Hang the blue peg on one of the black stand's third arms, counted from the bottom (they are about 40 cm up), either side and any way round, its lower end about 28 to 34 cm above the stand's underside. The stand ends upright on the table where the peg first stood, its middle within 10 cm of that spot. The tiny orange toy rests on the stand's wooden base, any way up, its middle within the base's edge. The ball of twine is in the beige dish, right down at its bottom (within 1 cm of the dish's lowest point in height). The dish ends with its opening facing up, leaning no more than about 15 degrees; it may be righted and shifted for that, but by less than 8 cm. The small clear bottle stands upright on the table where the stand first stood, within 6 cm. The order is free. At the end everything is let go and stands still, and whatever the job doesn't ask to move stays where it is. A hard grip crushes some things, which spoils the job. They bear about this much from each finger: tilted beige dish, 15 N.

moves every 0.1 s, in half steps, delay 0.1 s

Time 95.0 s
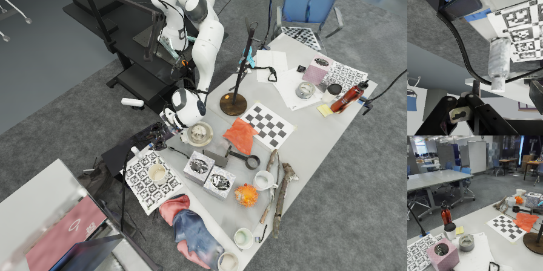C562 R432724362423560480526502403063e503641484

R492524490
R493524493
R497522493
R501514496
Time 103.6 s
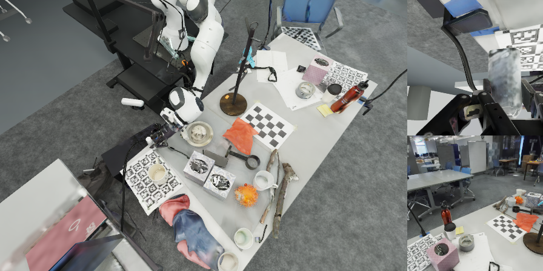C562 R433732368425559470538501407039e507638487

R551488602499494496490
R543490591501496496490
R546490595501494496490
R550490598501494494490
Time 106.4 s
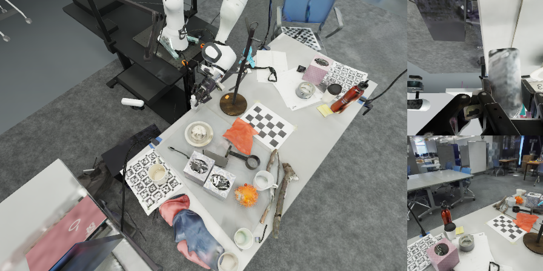C562 R488730430438558447565500424039e538621552

R544496599505512497490
R532496587505512497490
R536498587505512497490
R537500588505514497490
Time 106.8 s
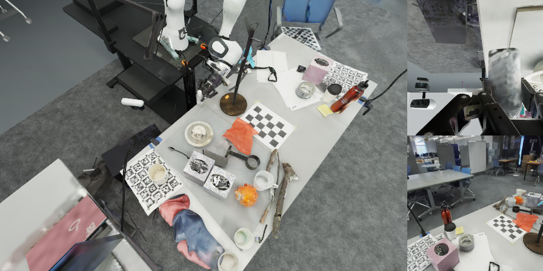C562 R498730439438558447564500424039e536618562

R547502591505514495490
R537502580505514495490
R546504575505514497490
R552504574505514497490
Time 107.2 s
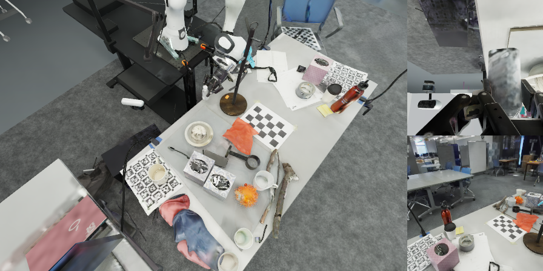C562 R505729446438558448564499423039e535616567

R564504574505516497490
R549504565505514497490
R554504560505514497490
R557504557504516499490
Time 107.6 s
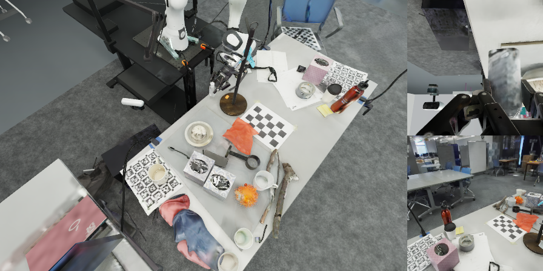C562 R516729451437559449562499422039e534615571

R568504554504516499490
R553502548504514499490
R558502543504516499490
R563502537504516499490
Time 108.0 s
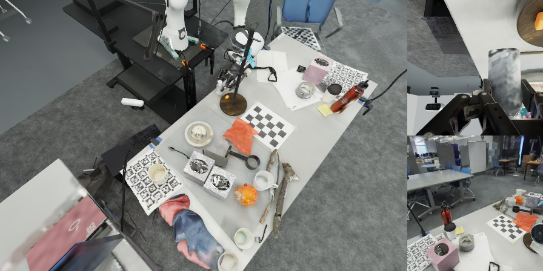C562 R528729455436559451560499420039e534615572

R575502533504516499490
R556504528502516500490
R557506520502516500490e512516480
R560508515502516502490
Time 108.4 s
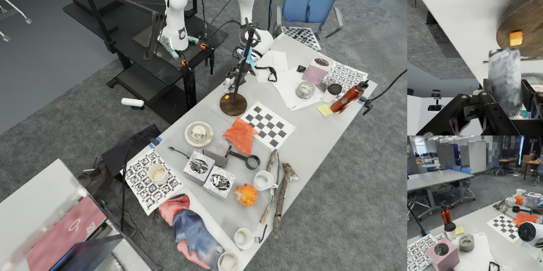C562 R540729457436561453558499418039e535616570

R573510513502514502490
R557510512502512502490
R561512511502510502490
R565510511501510504490
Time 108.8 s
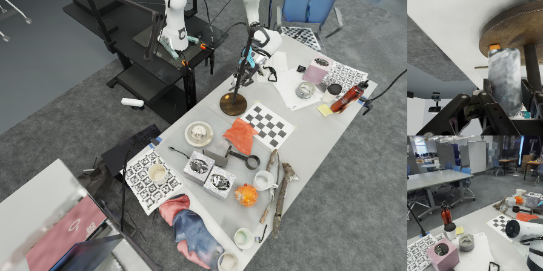C562 R551729457435561454557499418039e536620567

R577510513501510504490
R560510515500510502490
R565510513500510502490
R567510512500508502490
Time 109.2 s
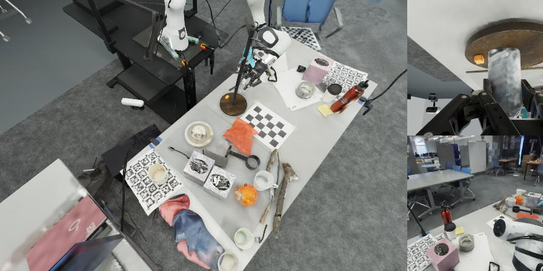C562 R562730457435561454557499418039e538625564

R579510512500508502490
R561508513500508502490
R565510513502508502490
R571510512502506502490
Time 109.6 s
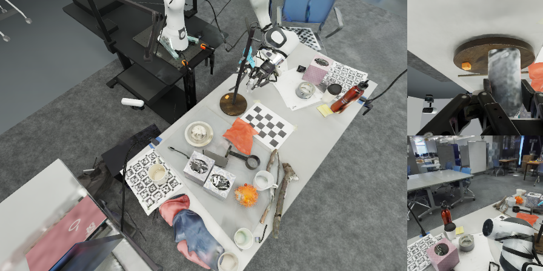C562 R574730457435561454558499418039e540630559

R583510512502504502490
R565510513
R559532512500504502490
R555552512500504502490
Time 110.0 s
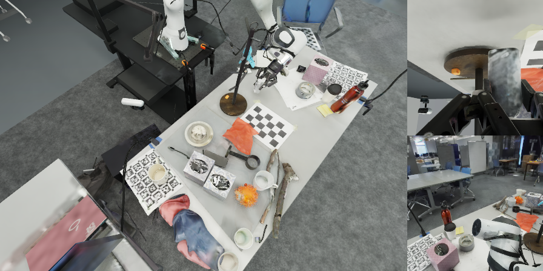C562 R585732457437561452560499420039e541637554

R541552511
R525550510499506504490
R510544510500508502490
R502536513500508502490
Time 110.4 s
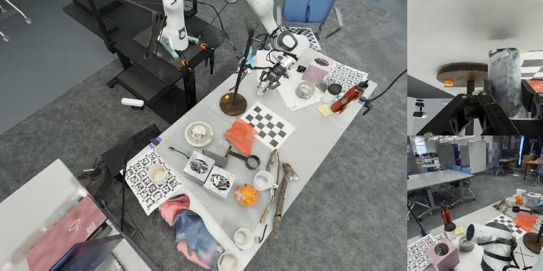C562 R589739456437560451561500421039e542644550

R500530514500508500490
R497518518500508500490
R497508518500510500490
R495504517500510500524
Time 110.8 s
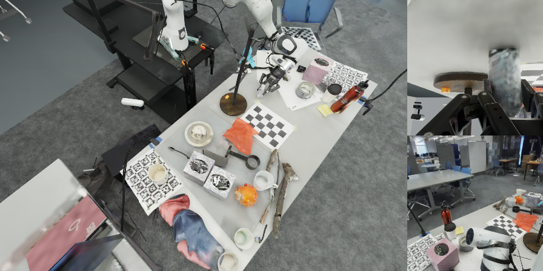C562 R590741456437560451561500421039e542648549

R495504517500510500524
R493504517500510500524
R493504517500510500516
R493504515502508500507
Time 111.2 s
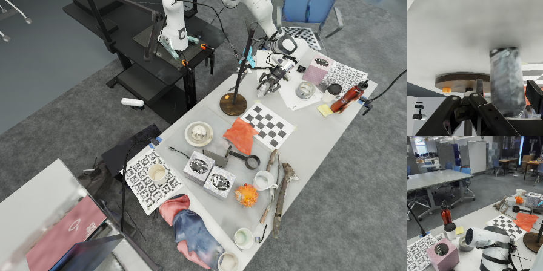C562 R589742457436560452560500420063e542648548

R496502510
R497502506
hold
hold
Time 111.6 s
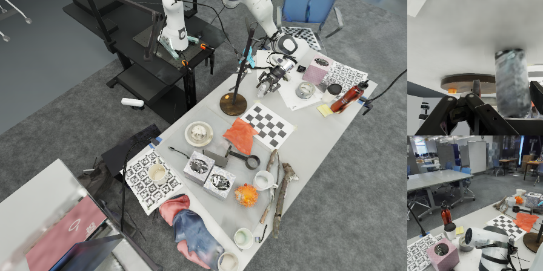C562 R589742458435560454558500418062e542648547

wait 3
R514486511
R529476519
R549450535
R564430542
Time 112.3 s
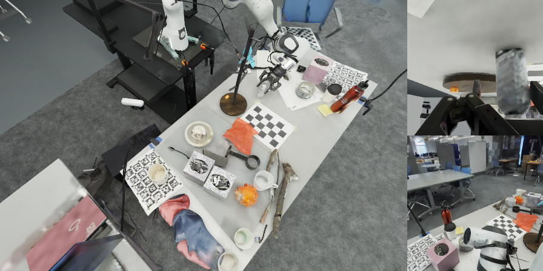C562 R592739461434560454558501418062e542648547

R561410537
R552396527
R534404512
R522414502
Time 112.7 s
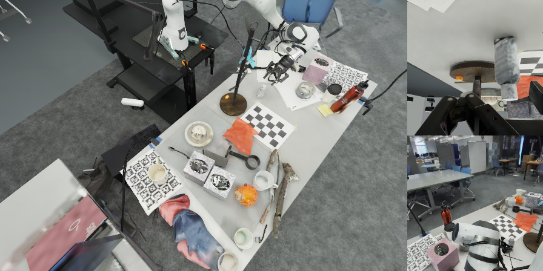C562 R600726468435560455557500418062e542647546

R509444495
R501466492
R497482491499494504500
R497488491499494504500
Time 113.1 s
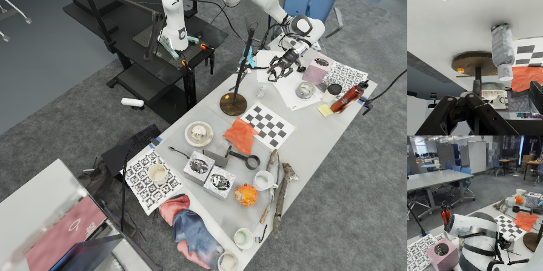C562 R602721468435561455556499417062e542645546

R497488491499494504500
R497488491499494504500
R497490493499496504500
R499492496
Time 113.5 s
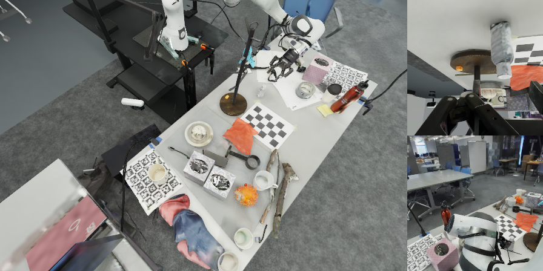C562 R601720467435560454557500418062e542644546

R498494498
hold
hold
hold
